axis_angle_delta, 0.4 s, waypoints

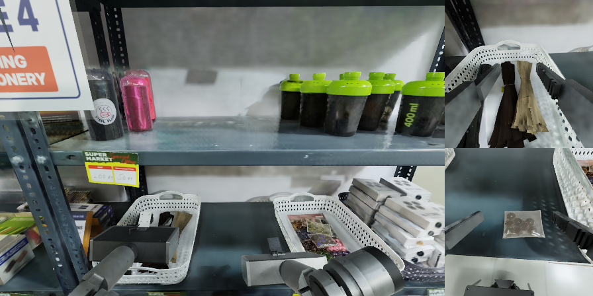R 527 -115 55, 74 5 -67, 7 -100 0, 91. L 582 183 133, 93 -3 -36, -3 -100 0, 47. Base. Camera 129 0 516, 94 0 -33, 0 -100 -1

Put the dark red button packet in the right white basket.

right position: 1.7 -0.9 -4.0; rotation: 0.01 -0.08 -1.00 4.0; gripper: 9.2
left gripper: 4.8
base: 0.0 0.0 0.0
